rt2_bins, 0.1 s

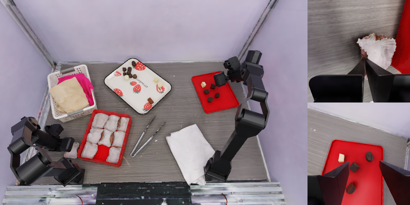R 473 -423 132, 60 20 -78, 36 -93 4, 50. L 123 377 30, -4 -29 -96, -12 -95 29, 1. Camera -115 -48 920, 48 0 -88, -1 -100 0

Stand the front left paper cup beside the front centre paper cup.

0 128 128 128 128 128 128 107 128 128 128 128 128 128 252
